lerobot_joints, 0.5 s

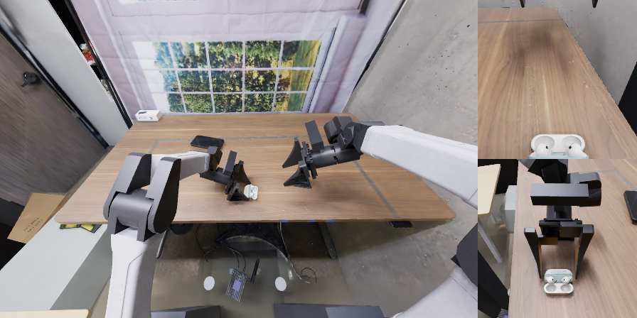R joints 0 108 86 -53 -60 -71, 389 -124 147, 14 86 -49, 99 -16 -2, 74. L joints -13 137 96 -41 71 80, 409 3 18, -17 -93 -32, -98 17 2, 74. Camera 87 37 547, 69 -1 -72, -2 -100 -1
{"right_j1.pos": 0.1, "right_j2.pos": 107.9, "right_j3.pos": 86.3, "right_j4.pos": -52.9, "right_j5.pos": -59.6, "right_j6.pos": -70.8, "right_grip.pos": 100, "left_j1.pos": -13.5, "left_j2.pos": 136.7, "left_j3.pos": 96.2, "left_j4.pos": -41.1, "left_j5.pos": 70.6, "left_j6.pos": 80.2, "left_grip.pos": 100}

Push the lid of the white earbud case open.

{"right_j1.pos": 0.1, "right_j2.pos": 107.9, "right_j3.pos": 86.3, "right_j4.pos": -52.9, "right_j5.pos": -59.6, "right_j6.pos": -70.8, "right_grip.pos": 100, "left_j1.pos": -10.2, "left_j2.pos": 136.1, "left_j3.pos": 103.1, "left_j4.pos": -58.2, "left_j5.pos": 70.8, "left_j6.pos": 90.3, "left_grip.pos": 100}
